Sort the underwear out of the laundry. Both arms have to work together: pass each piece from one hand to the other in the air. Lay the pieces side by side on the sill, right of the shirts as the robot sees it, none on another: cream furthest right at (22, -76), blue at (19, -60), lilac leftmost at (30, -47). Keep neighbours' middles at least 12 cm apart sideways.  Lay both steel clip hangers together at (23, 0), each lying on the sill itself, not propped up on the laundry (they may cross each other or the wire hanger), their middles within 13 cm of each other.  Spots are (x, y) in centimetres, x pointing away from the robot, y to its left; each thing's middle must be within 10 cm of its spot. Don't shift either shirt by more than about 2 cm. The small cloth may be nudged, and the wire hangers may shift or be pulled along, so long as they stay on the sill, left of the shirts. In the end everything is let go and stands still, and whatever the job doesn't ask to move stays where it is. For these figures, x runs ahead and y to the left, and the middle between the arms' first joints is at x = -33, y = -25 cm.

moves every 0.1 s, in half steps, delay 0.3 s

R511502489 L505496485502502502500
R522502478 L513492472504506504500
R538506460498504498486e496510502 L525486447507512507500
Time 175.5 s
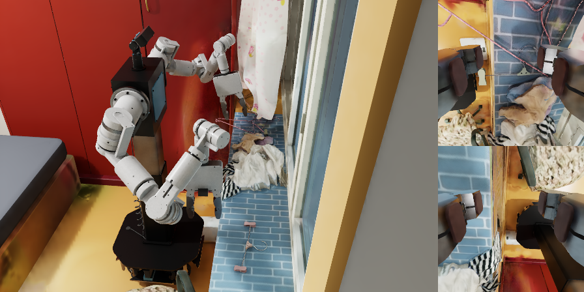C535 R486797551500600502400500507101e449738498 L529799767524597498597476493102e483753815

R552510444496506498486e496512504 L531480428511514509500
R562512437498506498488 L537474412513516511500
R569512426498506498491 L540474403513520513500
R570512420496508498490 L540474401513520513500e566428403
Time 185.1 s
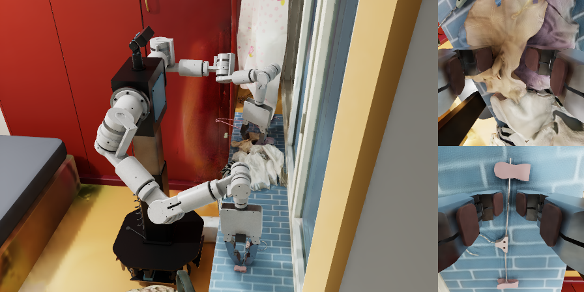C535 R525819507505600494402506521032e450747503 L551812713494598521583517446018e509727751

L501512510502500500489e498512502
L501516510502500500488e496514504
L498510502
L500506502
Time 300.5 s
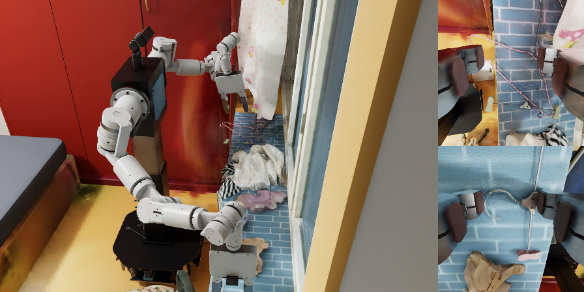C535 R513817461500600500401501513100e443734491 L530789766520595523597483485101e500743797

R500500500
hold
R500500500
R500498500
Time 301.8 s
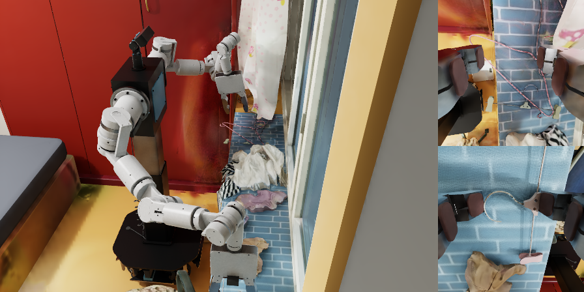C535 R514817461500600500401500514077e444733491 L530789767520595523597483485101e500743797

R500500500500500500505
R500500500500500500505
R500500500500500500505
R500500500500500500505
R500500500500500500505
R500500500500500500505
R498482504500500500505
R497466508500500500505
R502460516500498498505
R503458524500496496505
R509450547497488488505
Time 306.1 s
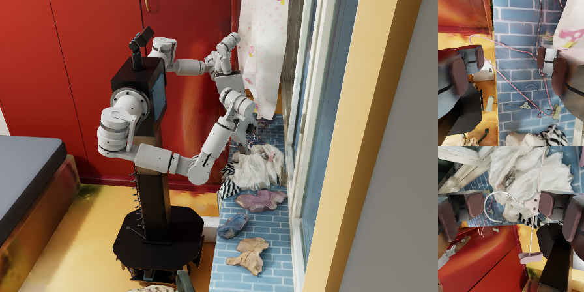C535 R541761643528581552468559426076e482740553 L530789767520595523597483485101e500743797

R513504619505484493506
R512508617503484494506
R512512617503484494506
R516530611505486493506
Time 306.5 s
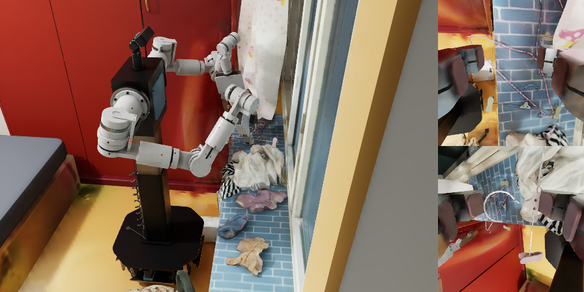C535 R545762669527576559480564426077e482740566 L530789767520595523597483485101e500743797

R515546607506488495506e494504535
R516568593504496502506e493504531
R520586576500502504506
R517596567501502506506
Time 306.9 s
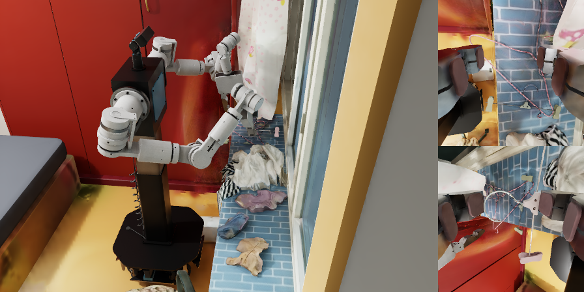C535 R549767693524573564491568427077e481740577 L530789767520595523597483485101e500743797

R515600563503502506506
R513590551501500506506
R511576543501500506506e496494521
R507552525500500502506e498496504
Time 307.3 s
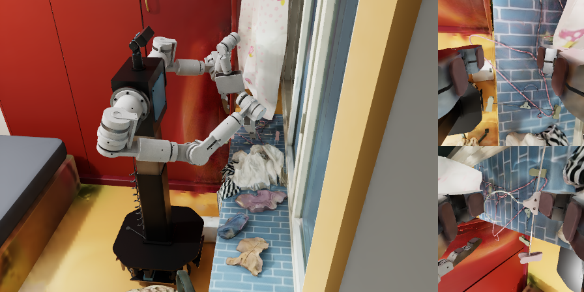C535 R554787709523572565487569428077e479742585 L530789767520595523597483485101e500743797

R503538506498500500506
R500530502500500502506
R498530500500498502506
R498528500500498502506
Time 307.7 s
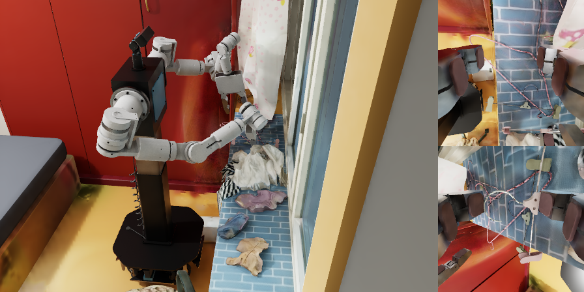C535 R556799714522573565486568428077e477743588 L530789767520595523597483485101e500743797

R500528500500498502506
R500516500500500500506
R500504500500500500506
R500500500500500500506
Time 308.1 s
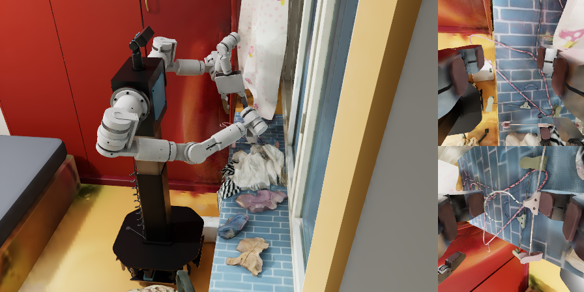C535 R556805714520573566486568428077e477744589 L530789767520595523597483485101e500743797

R500500500500500500506
R500500500500500500506
R500498500500500500506
R500500500500500500506
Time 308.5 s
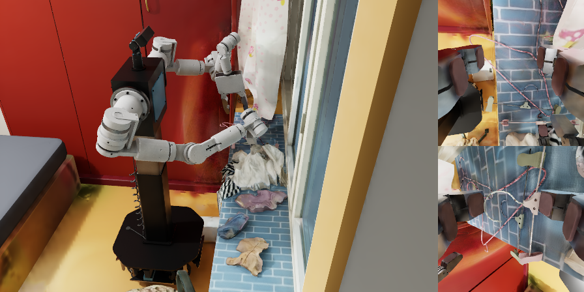C535 R556806715519573566486568428077e476744589 L530789767520595523597483485101e500743797

R500498502500500500514
R500496502500500500514
R500496502500500500513
R500496502500500500513
R500496502500500500511
R500496502500500500513
R498478498502500498506e508492481
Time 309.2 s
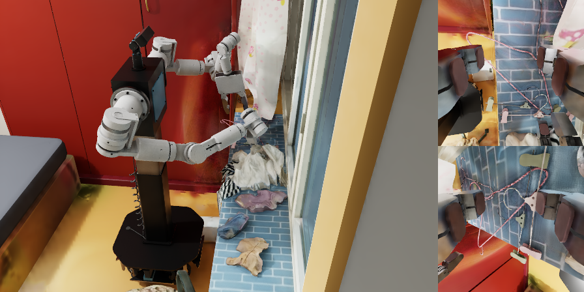C535 R556805715520573565486568428088e477744588 L530789767520595523597483485101e500743797

R496460496e511492471
R496436484501500492500
R492410479505498489500
R487404467505498491500
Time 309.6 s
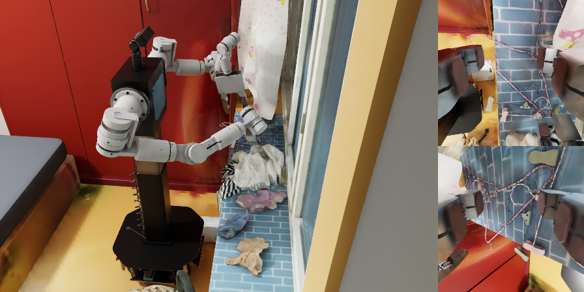C535 R555800716520572567487569429101e478743585 L530789767520595523597483485101e500743797

R483404457505500491500
R480416448505500493500
R479432438506500497500
R487452449
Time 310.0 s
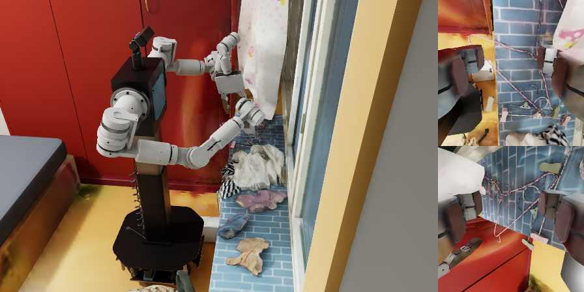C535 R551780710524568569493572431101e480742576 L530789767520595523597483485101e500743797

R492468465
R496484482
R500494496
hold
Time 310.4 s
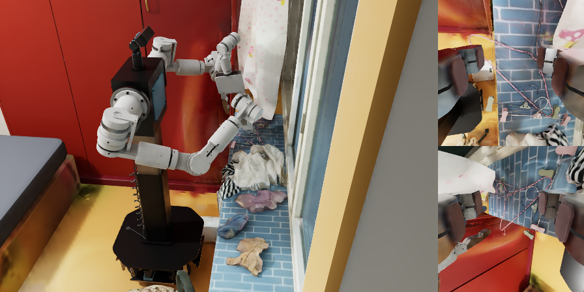C535 R548769699525566571494574433101e481742568 L530789767520595523597483485101e500743797

hold
hold
hold
hold
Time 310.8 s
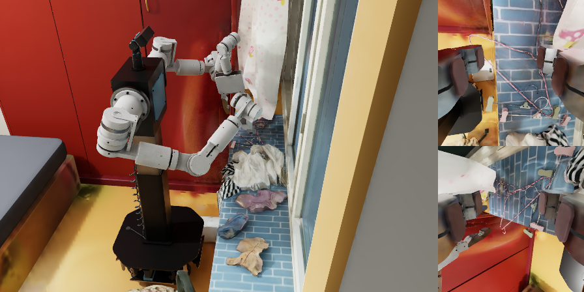C535 R548768699525566571494574433101e481742567 L530789767520595523597483485101e500743797

hold
hold
hold
hold
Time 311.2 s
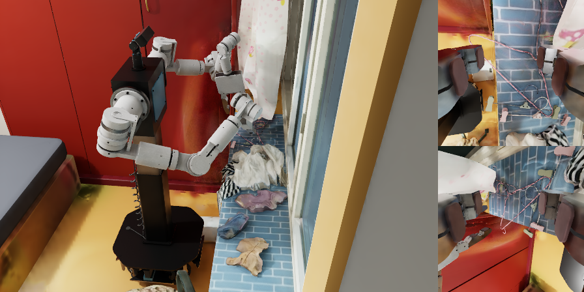C535 R548768699525566571494574433101e481742567 L530789767520595523597483485101e500743797

hold
hold
hold
hold
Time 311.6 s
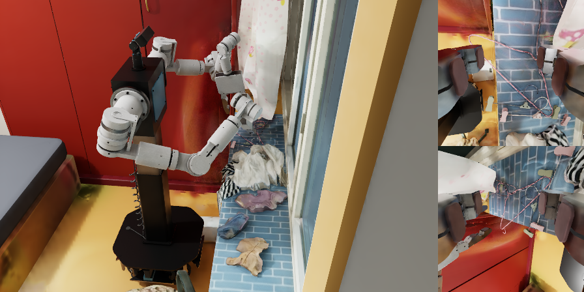C535 R548768699525566571494574433101e481742567 L530789767520595523597483485101e500743797

done
